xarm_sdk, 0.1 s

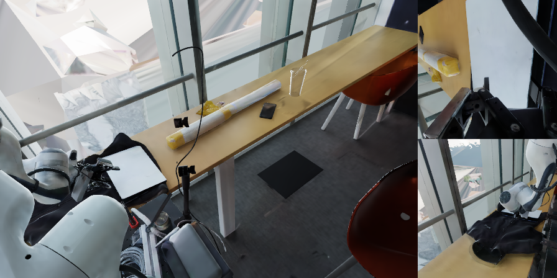R 563 -145 59, 1 -78 -63, 0 63 -78, 58. Camera -299 -121 863, 65 -39 -66, -57 -82 -7
arm.set_servo_cartesian([563.4, -145.5, 59.3, -128.9, 0.2, -179.7])
arm.set_gripper_position(556)

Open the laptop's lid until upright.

arm.set_servo_cartesian([570.8, -150.2, 51.3, -129.0, 0.1, -178.7])
arm.set_gripper_position(553)
